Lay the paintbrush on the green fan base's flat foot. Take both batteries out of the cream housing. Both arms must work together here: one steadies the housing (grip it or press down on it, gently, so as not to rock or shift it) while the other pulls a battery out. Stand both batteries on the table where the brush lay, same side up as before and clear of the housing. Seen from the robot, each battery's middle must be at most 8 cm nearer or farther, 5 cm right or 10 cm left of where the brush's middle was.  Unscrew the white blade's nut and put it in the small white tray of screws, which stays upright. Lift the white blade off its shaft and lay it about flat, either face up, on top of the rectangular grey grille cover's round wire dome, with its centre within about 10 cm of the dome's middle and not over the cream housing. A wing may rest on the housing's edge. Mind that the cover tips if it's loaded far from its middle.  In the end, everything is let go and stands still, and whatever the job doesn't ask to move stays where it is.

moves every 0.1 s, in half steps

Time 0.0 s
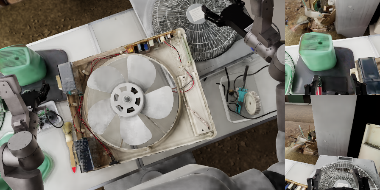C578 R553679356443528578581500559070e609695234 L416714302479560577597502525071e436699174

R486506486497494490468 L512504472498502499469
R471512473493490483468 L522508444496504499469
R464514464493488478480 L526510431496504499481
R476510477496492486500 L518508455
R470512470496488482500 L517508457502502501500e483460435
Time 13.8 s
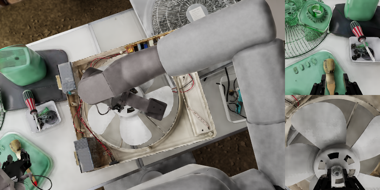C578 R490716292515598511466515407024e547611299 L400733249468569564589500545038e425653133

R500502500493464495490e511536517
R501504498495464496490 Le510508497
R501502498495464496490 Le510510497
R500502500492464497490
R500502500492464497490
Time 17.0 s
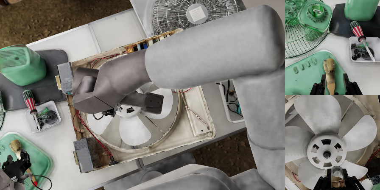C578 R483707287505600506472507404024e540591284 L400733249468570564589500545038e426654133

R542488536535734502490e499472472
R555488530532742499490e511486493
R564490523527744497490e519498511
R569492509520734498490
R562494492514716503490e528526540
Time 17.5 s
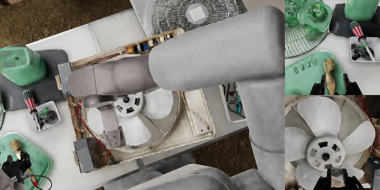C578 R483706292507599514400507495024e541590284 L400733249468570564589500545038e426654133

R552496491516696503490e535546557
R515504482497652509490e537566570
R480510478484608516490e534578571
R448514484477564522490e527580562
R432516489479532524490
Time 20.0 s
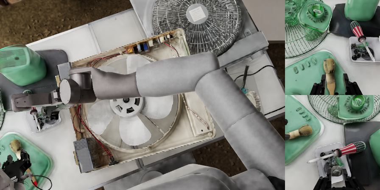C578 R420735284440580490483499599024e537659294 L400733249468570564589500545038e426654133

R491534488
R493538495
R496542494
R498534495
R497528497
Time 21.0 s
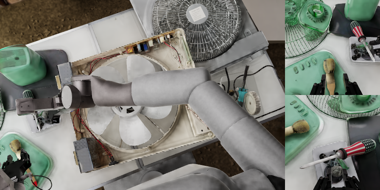C578 R417746283440579490484500599024e534667288 L400733249468570564589500545038e426654133

R499516497
R499514496
R501508496
R501504496
hold
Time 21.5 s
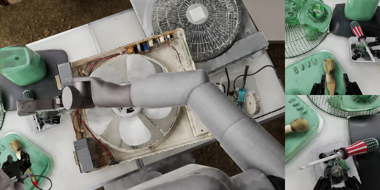C578 R417748283440579490484500599024e533667287 L400733249468570564589500545038e426654133

hold
R501502498500500500514
R501502498500500500508
R501500498500498500505
hold
hold
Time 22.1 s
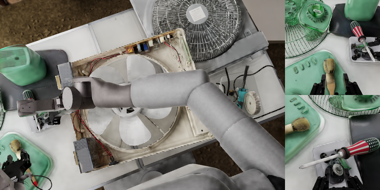C578 R417749283440579490483500599031e533667288 L400733249468570564589500545038e426654133

hold
R505470504
R513440507
R509436510
R519438511499500504500
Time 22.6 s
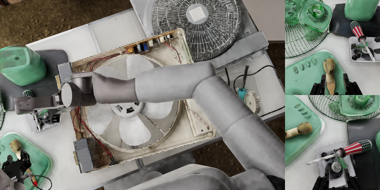C578 R420739283440579489483500599031e538664292 L400733249468570564589500545038e426654133

R531438509497500508500e557498531
R532440511499500508500e558502527
R540450506498500512500
R552454503497498516500
R561458509497498516500
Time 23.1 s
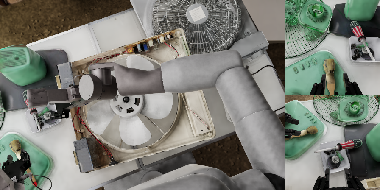C578 R430725285432572487482500598031e554664299 L400733249468570564589500545038e426654133

R540474506497500509500
R541474504497500509500
R551464499497498514500
R563462503497500516500
R540476501497500509500e559508495
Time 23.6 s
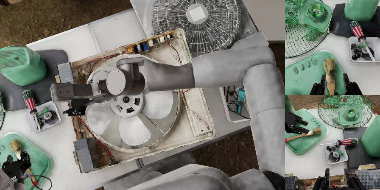C578 R442717286424564486481500598031e572663301 L400733249468570564589500545038e426654133

R542482494497498508500e556510492
R557476482498498512500
R568476482498500512500
R544486488497500508500
R542490483
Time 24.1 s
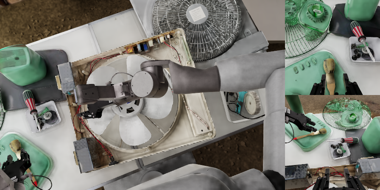C578 R454712283420557484480499598031e588664299 L400733249468570564589500545038e426654133

R554490472501498503500
R565488466
R544496477
R541500474 L522496493508506503523
R553500464501498503500 L543490487515512505523
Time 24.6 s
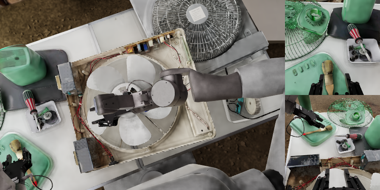C578 R467709276419556484479497598031e600661295 L402732249468565569591500542052e428653132

R563500454e563500465 L555496475515512505514e554480466
R542502470e541504474 L536500481508506503500e547494474
R540500470499500502500 L536500481509504499500
R551500465 L545490486518510504500
R563502454 L555496477516512503500
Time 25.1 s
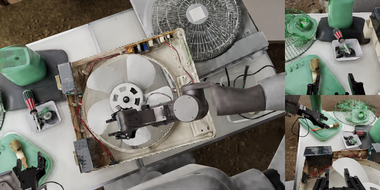C578 R479709267418555484478496598031e613659288 L414728246473553580594499533060e438649126

R542502470 L534504480508508503500e541494485
R537500473498500512500 L540502482511508504500e550500484
R543498468498498525500 L555492483521512507500
R542510470495500515500 L551500482516510503500
R547512470496500511500 L551504482510502497500
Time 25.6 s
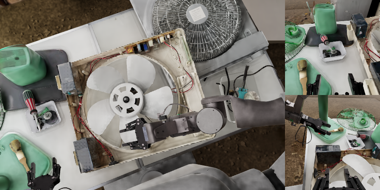C578 R489708260411542483478493597031e624654279 L426727243478540589597500524060e447647123

R556504462496500518500 L562498486511498493500e550500490
R565512459494500517500 L571498485512496491500e556500490
R566524468496500505500 L569498486510496491500
R569534478500500494500 L570500489510496489500
R564528480500500494500 L565502491510496491500
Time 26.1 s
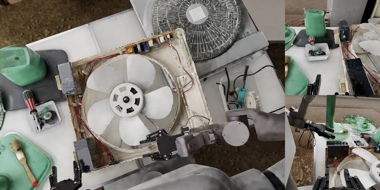C578 R504711253408535482478491597031e633646269 L444725240479532592596491525060e457648122

R544518484 L542504494506498494500
R535522491501500492500 L533502497506498494500
R535526497501498490500 L535500497506498496500
R532524499500498489500 L533500497506498496500
R526520499501500490500 L527500497e496506501
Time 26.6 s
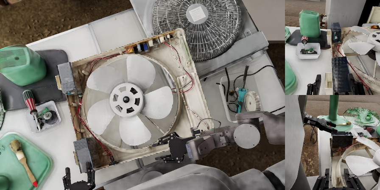C578 R513716251411541481476492597031e636641265 L453725240479528594595486526060e463650122

R520516498503500492500 L520502497503498497500e487506502
R516510497 L520502498
R516510497499500496500 L518502498
R516512497500500494500 L516500497503500499500
R515512499500498494500 L514500496e489506502
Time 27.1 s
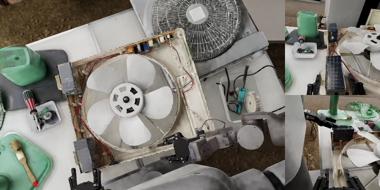C578 R516718251413545482476492597031e637638263 L457725239478526594595484526060e462651122

R514510496 L513502498503500499500e484508503
R508506501 L511500500
R504504499 L504502499
R503502499
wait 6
R496518499501500492500 L497514516
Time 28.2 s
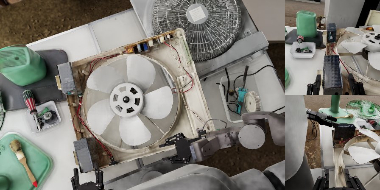C578 R518721251414547481475493597031e637638263 L459725240479525595595483526060e461652122

R492532499503500486500 L494526530
R490518499503500492500 L494520523
R490516499503500492500 L496516518
R490524499504500489500 L499520515
R488520498503498492500 L499518515499500502500e492526510
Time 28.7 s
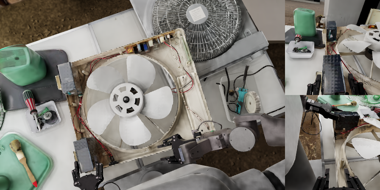C578 R517728250419556482474494596031e635643266 L458730245479525595595483526060e461660125

R490508499 L499512508e489516507
R493508502501500496500 L501508504
R494512504503500492500 L501508503
R492510504502500494500 L501508503
R490508503503500497500 L501508503
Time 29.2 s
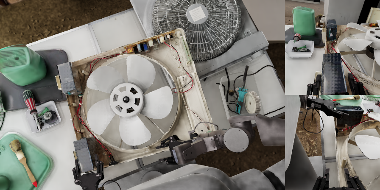C578 R516731250423561482474494596031e634646268 L458732246479525595595484525060e460662126

R490510503504500495500 L501510503
R493510502502500494500 L501508503
R493502502501500498468 L499504502500498500460
R495496502502500501468 L500502500501498498460
R497496503502500501482 L500500500499500497460
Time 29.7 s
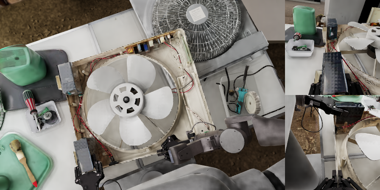C578 R515733250424563483474494596003e633647269 L458734246478525594595484526047e460663126

R496498499 L502500501498500499460
R497498501 L502500501500500500460
L502500501500500500460
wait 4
L502496501
L501492503
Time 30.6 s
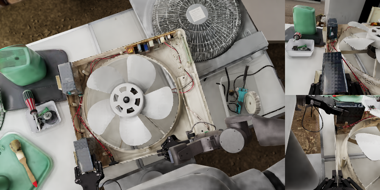C578 R515733250425564483473494596003e633648269 L458734246478525594595484526047e460663126

L501488503
L501484504
L501480504
L500478506
L501476509
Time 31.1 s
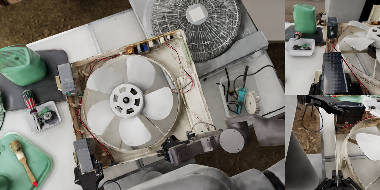C578 R515733250425563483473494596003e633648269 L457733246478528594595485527047e460662125

L501472509
L500468511506500500490
L502466513506502500490
L502470513506502500490e487498500
L502472511508502501490
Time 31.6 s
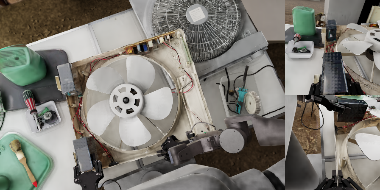C578 R515733250425563483473494596003e633648269 L458730247479527594595484526047e459660125

L500486506
L498490506
L496490505
L496490505
L497490503
L499494504
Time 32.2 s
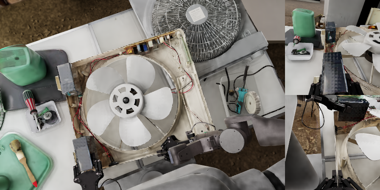C578 R515733250425563483473494596003e633648269 L458729247479526594595484526047e459660125

hold
hold
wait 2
L489468490
L479438482
L463458466496510505490
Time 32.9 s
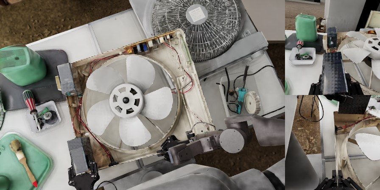C578 R515733250425563483473494596003e633648269 L455721245480525595596484524047e454654124

L453490454492520510490e395430503
L455508454492522512490e396440512
L457506459494522511490
L451512453492522512490
L449514452492520512490
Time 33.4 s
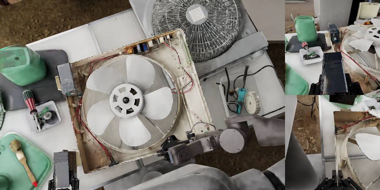C578 R515733250425563483473494596003e633648269 L444721235496528596600494506047e435640126

L453528458492520510490
L430540452493512513490e554508485
L449532469494508511490e525512494
L473536493
L482548502
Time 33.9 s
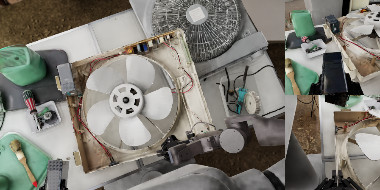C578 R515733250425563483473494596003e633648269 L435730228504532595600500496047e446642122

L489544502
L493536502e520540503
L495532502e525538502
L489530500
L493524502
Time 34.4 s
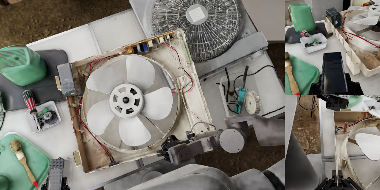C578 R515733250425563483473494596003e633648269 L434738229504532595600500496047e448651123

L496520501
L496514501
L496514499
L497516497e515516501
L497516497e516516502
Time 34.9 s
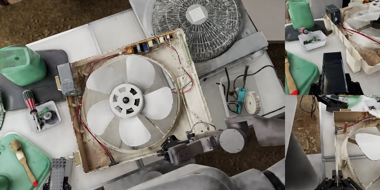C578 R515733250425563483473494596003e633648269 L434741229504532595600500495047e449655124

L494512498
L494508500
L498504499
L499502497
L497502497
L497502497
L497502497
L499502497
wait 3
L498502499500512500490
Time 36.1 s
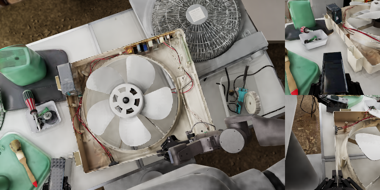C578 R515733250425563483473494596003e633648269 L433742229505531595600499495047e449656125

L496500501500524500490
L492500504499530502490
L492498504499532502490
L494498504501520503490
L494500504501506503490
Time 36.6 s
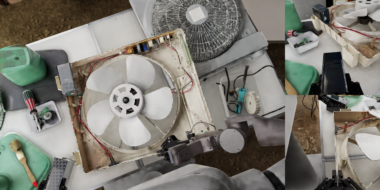C578 R515733250425563483473494596003e633648269 L432742230524532592597500475047e437655128

hold
hold
hold
L501498503500500500514
L501498503500500500511
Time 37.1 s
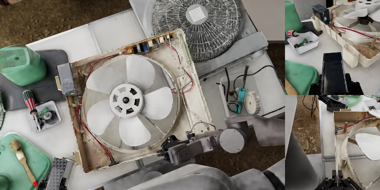C578 R515733250425563483473494596003e633648269 L432742230524531592597500475052e437655128

L500500500500500500509
L499504497
L499504497
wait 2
L501460498
L501418498
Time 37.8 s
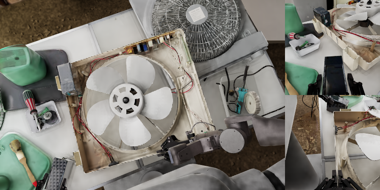C578 R515733250425563483473494596003e633648269 L432737230523531592597500476057e438653127

L505430527499494497507
L509464554496488494507e536502487
L512470568498484493500e546526491
L505476546503490499500
L507478545501490496500
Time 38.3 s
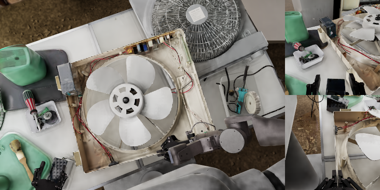C578 R515733250425563483473494596003e633648269 L433728241515533593599496485063e443650125

L505482557496484494500
L513470570498484493500e531538502
L510478544501492496500e532532501
L505476546501490496500
L505480559498484495500
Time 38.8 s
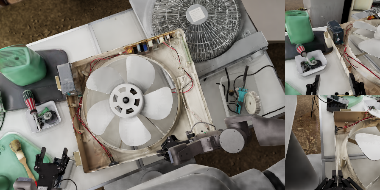C578 R515733250425563483473494596003e633648269 L434725255505537593600491498063e447657126

L513468572500484494500
L512478544501492496500
L509478548501492496500
L506484561498484495500
L511472576501484492500
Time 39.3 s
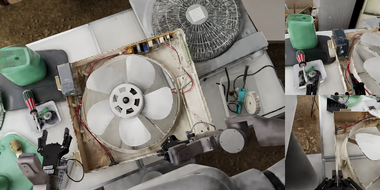C578 R515733250425563483473494596003e633648269 L435721269495540592599488511063e448670131

L511478548502492494500
L508482549501494496500
L506494561495490496500
L511484578498490495500
L510484550501494496500
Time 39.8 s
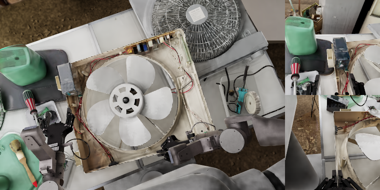C578 R515733250425563483473494596003e633648269 L437719283489543590597485519063e450686143

L508490549501496498500
L506504561494496498500
L506498572495496496500
L505494551
L507496541501498498500
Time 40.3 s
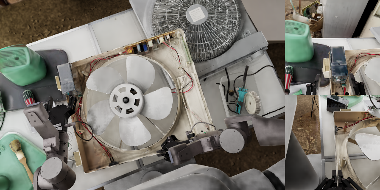C578 R515733250425563483473494596003e633648269 L438719295487547587596484523063e451697157

L504504537496498499500
L504502535
L504498531501498498500
L504502525499498497500
L503502520
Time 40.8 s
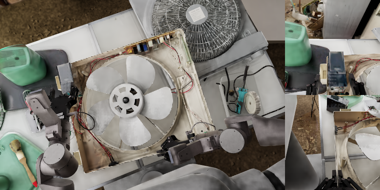C578 R515733250425563483473494596003e633648269 L438720302486549586596484525063e452701166

L504500518498498499500
L505502517
L505498517
L501500515
L503500510
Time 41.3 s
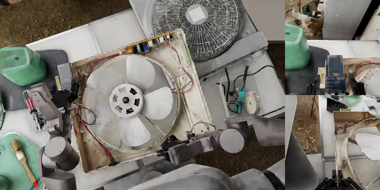C578 R515733250425563483473494596003e633648269 L439721306485550585595484526063e453703171

L503500503
hold
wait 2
L500512513
L499520521
L499520521
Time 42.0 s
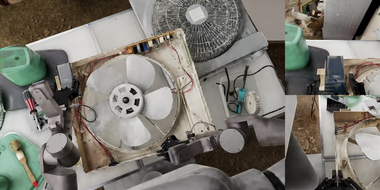C578 R515733250425563483473494596003e633648269 L438723308485550585595484526063e453704173

L500516517
L499512515
L500506511
L502506507
L502510505
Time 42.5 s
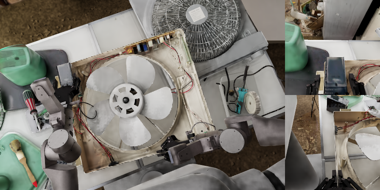C578 R515733250425563483473494596003e633648269 L438726311485550585595484526063e453704175

L502514507
L502514507
L502506505502500501460
L501500503502500501460
L502500501500500500460
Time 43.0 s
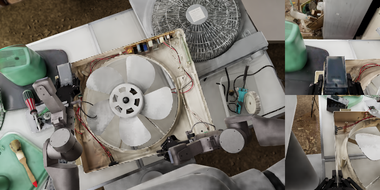C578 R515733250425563483473494596003e633648269 L438728312485550586595484526051e453704175

L502500501500500500460
L502500501500500500460
hold
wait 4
L497472497
L494446494
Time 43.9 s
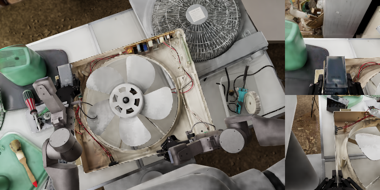C578 R515733250425563483473494596003e633648269 L439727311485552584595485526051e453704174

L487426483
L480418474506498502490
L479448450503498503490
L480472436501496504490
L485488429498496506490
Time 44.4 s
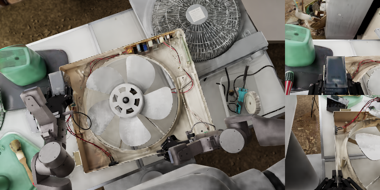C578 R515733250425563483473494596003e633648269 L436717299484552584595486527051e453701166

L487488430506496508490
L487492430513494511490
L493498449508496507490
L495500447509496510490
L490490439520494516490
